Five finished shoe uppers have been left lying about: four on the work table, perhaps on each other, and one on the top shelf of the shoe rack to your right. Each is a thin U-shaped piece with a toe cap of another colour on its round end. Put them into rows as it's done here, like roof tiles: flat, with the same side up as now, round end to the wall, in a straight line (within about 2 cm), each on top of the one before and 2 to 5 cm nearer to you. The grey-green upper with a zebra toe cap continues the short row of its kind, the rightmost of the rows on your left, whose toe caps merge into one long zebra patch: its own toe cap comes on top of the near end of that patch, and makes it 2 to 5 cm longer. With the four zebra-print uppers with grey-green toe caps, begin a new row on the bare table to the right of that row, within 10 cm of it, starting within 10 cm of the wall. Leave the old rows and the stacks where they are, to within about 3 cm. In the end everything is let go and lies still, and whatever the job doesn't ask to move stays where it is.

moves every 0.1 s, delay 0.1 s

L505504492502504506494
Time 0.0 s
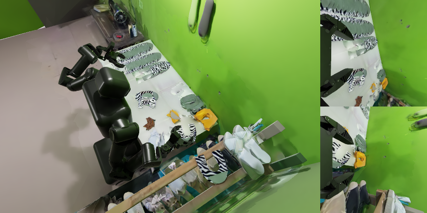C560 R545752354567529568571502430094e435772298 L427753504581559508512498401095e328742443

L510509484504508511494
L517514473507514516494
L519519466507517519488
L521522461508521519488
L521523460508523518488
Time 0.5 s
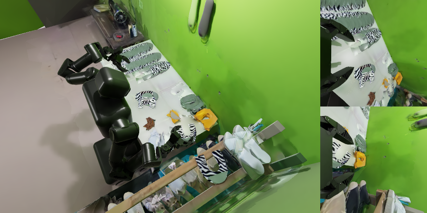C560 R545752354567529568571502430094e435772298 L434759493565576500490508401085e329733457

L519525459508524517488
L518525459508525515488e529462553
L515526458508526514488e536462551
L513526458507527513490
L511527458507527513494
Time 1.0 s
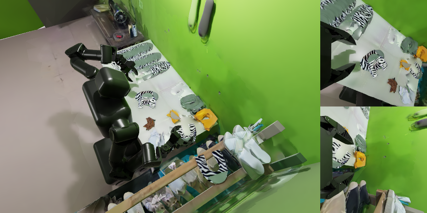C560 R545752354567529568571502430094e435772298 L444771473540591489446514417066e344716484

L510527458508527512500
L508527457507528512500
L508527457507528511500
L507527457507528510500
L506527457507528510500
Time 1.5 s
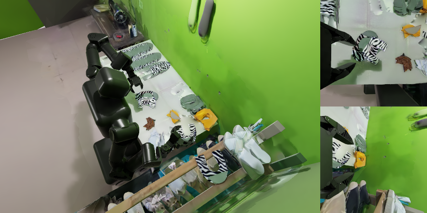C560 R545752354567529568571502430094e435772298 L450784452515598489411509455062e383702502

L506526457508527508500
L507524456508526507500
L506518463506520504500e577493470
L505513471504515502500e556490470
L504506488503507501500
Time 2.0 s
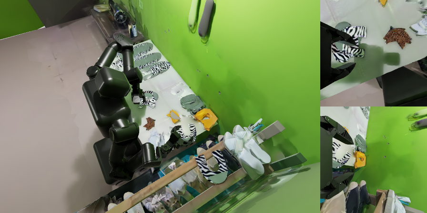C560 R545752354567529568571502430094e435772298 L454795431501600498400501497062e427699495

L501502497
hold
hold
hold
L501515500500501500500
L502531500
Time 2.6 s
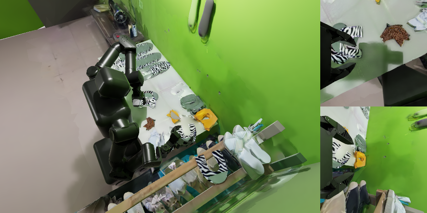C560 R545752354567529568571502430094e435772298 L455797429501600500400501501062e434698492

L497530500
L496521500e508503494
L499510500e506496496
L500503503
hold
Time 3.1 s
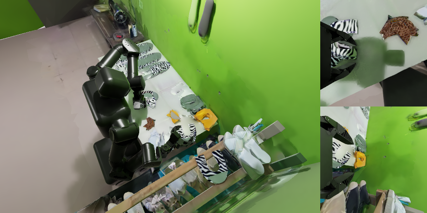C560 R545752354567529568571502430094e435772298 L455807429500600500400500501062e437702490

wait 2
L501499500500501500494
L501499500500501500494
L500500500500500500488
L499500500500500500488
L499500500500500500488e503492497
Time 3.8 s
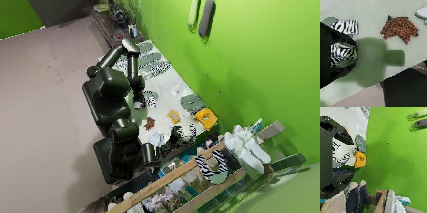C560 R545752354567529568571502430094e435772298 L455807430501600500400501502053e437701490

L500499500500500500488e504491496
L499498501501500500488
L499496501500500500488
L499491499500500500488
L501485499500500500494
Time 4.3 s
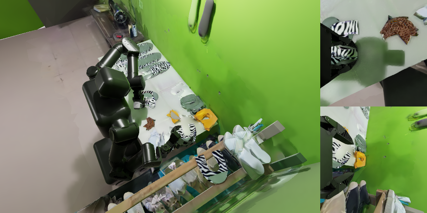C560 R545752354567529568571502430094e435772298 L454805430500600500400500502040e437698489

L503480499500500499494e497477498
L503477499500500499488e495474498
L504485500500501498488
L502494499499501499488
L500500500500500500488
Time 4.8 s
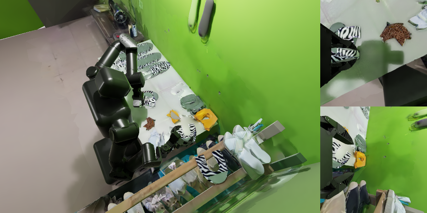C560 R545752354567529568571502430094e435772298 L455798430500600500400500502027e436692489

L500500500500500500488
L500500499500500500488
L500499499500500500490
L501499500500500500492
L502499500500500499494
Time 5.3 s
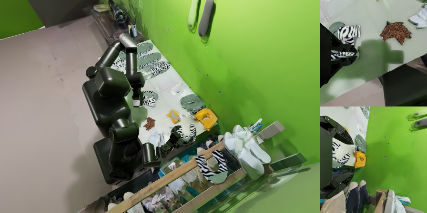C560 R545752354567529568571502430094e435772298 L454798430500600500400500502008e436691489

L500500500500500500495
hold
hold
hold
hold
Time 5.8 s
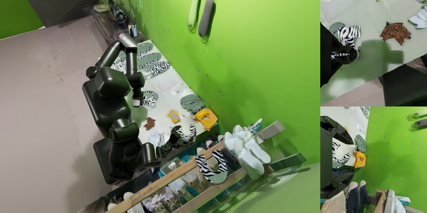C560 R545752354567529568571502430094e435772298 L455798430500600500400500502000e435691489

L500500506500500500540
L501500512500501499540
L499500519500501499540
L498500522500501500534
L498500522500501500522
L498500520500501500513
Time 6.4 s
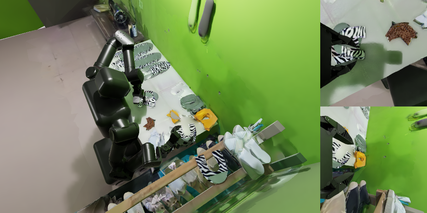C560 R545752354567529568571502430094e435772298 L455798437501600500400501504051e428687493

L497512513500500500505
L498524506
L497524501
L497517500
L499508499
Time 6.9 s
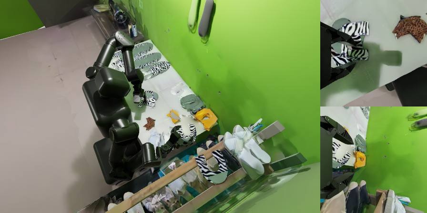C560 R545752354567529568571502430094e435772298 L455805442502600500400502505060e426689494

L499503499
hold
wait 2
L500501500500500500494
L500501500500500500494
L500500500500500500488
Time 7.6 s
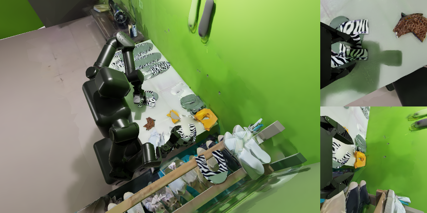C560 R545752354567529568571502430094e435772298 L455806441501600500400501505058e427690494

L499500500500500501488
L498501500500500501488
L497501500500500501488
L495501500500500501488
L494501500500500502488
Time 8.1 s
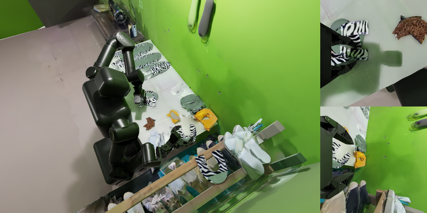C560 R545752354567529568571502430094e435772298 L456806441503600500400503505044e427690494

L493499500500500502488
L493498500500500503494
L493493500500500502494
L497489500500500501494
L499492500500500500504
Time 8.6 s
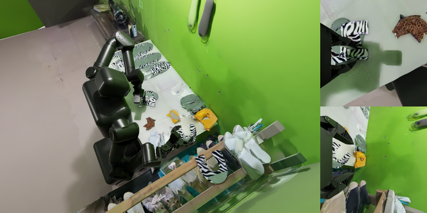C560 R545752354567529568571502430094e435772298 L455804441501600500400501505041e426689494

L501497500
hold
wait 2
L505491508500503500500
L511484515500506500500
L524486533501512499500
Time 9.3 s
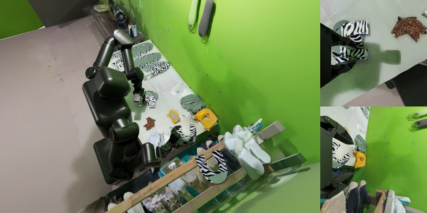C560 R545752354567529568571502430094e435772298 L456801443500600499400501509041e423685494

L533492545501518500500
L536496555502519500500
L538497556501519500500
L538497556501519500500
L539497556502519500500e507512502
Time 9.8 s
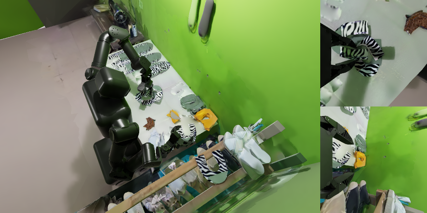C560 R545752354567529568571502430094e435772298 L473797464501600498410501543041e417678494

L537498554501520500500e516517501
L539498552500520500500
L540498553501520500500
L540498552501520499500
L537505549501518499500
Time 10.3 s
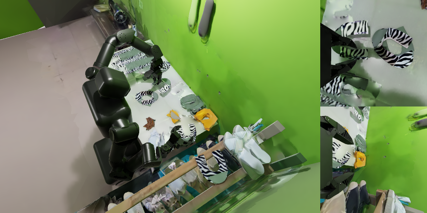C560 R545752354567529568571502430094e435772298 L491795490500600499433501574041e429686491

L535512547501517500500
L521522529500510501500
L511529515500504501500e528543478
L502525506
L500516500
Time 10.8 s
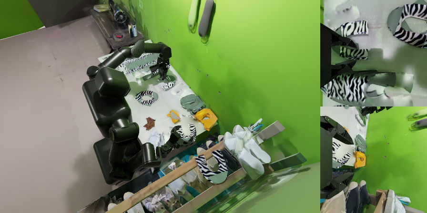C560 R545752354567529568571502430094e435772298 L503803506500600499450501587041e448705480

L500507500
L500503500
hold
hold
L500501500500500500528
